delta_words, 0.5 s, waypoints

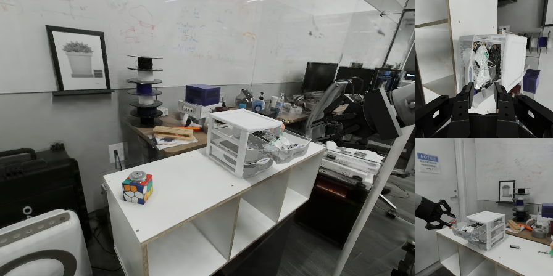R 305 162 484, -48 59 65, -36 -81 47, 30. Camera 375, 3 39 92, 100 -7 0

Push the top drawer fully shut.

R right 3 down 70 near 5 tipaway 15 tipleft 12 close 1
